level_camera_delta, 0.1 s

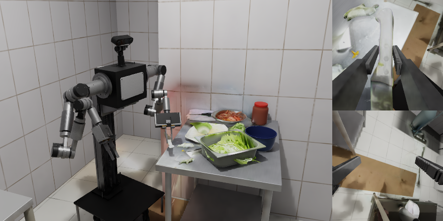R -262 733 1322, 47 80 -37, -8 -38 -92, 92. L 21 783 1603, 8 80 -59, -99 0 -14, 23. Base. Camera 851, 0 34 94, 100 0 0

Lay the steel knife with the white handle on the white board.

R500500500500500500500 L534486535501508501477 B500500500
